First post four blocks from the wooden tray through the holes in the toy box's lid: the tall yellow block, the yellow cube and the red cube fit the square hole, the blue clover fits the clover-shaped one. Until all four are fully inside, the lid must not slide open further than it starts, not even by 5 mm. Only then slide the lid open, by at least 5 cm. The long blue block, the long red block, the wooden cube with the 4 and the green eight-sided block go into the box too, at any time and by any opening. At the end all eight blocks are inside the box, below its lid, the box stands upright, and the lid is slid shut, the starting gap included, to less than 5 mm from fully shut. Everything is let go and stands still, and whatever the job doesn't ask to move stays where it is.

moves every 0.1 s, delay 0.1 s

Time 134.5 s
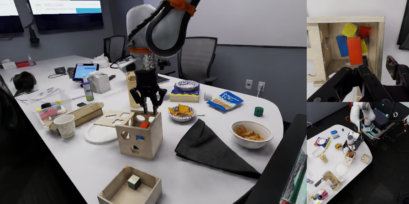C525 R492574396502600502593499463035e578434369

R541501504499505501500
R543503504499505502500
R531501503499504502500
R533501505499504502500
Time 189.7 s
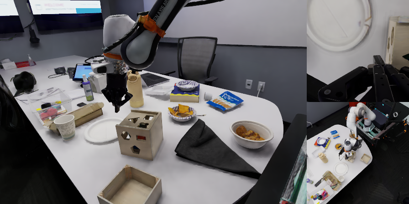C525 R457576408482598509592520466000e565451379

R502497499
R501497500
hold
hold
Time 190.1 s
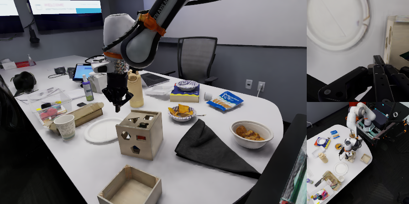C525 R458576408483598509592519467000e565450378

hold
R501492500499500498540
R502482499498500497540
R508470496496500494540
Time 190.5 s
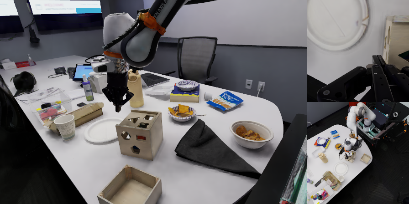C525 R459575408484598509593518467008e566449378

R513461494496500492540
R522459490495500491540
R529460487495500490540
R530467487496500492540
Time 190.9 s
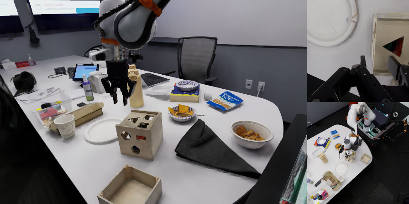C525 R464565405493600504594508466045e570444376

R529475489497500493538
R519485493498500496528
R511493497499500498519
R503498500500500500510
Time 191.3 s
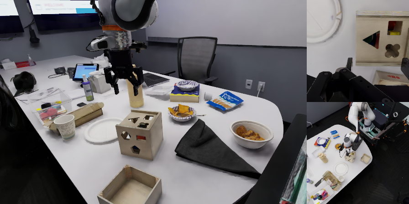C525 R471557401500600500594500466082e574438372

hold
R498500503
R497499503
R497499503
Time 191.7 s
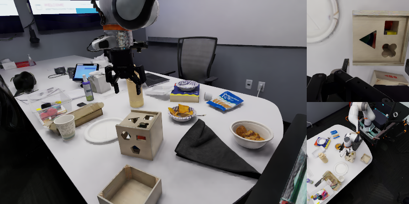C525 R473557401501600500594499466087e575438372

R497499503
R496499502
R496499501
R497499501
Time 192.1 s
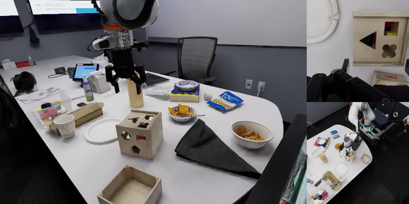C525 R473557401501600500594499466087e575438372

R497500501
hold
hold
hold
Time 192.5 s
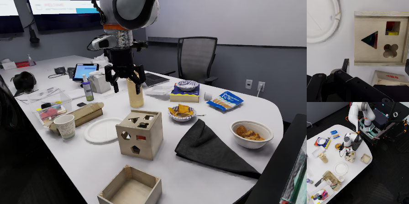C525 R472557401500600500594500466087e575438372

hold
hold
hold
hold
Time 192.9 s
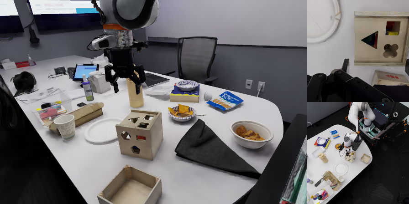C525 R472557401500600500594500466087e575438372

hold
hold
hold
hold
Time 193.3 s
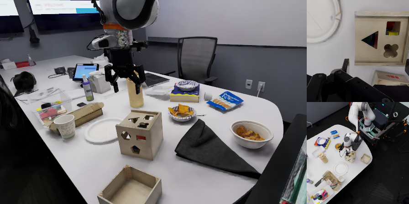C525 R472557401500600500594500466087e575438372

hold
hold
hold
hold
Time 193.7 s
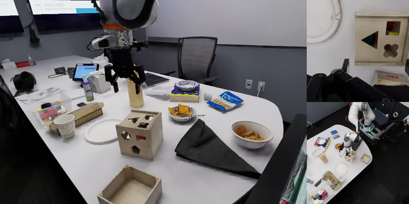C525 R472557401500600500594500466087e575438372

done
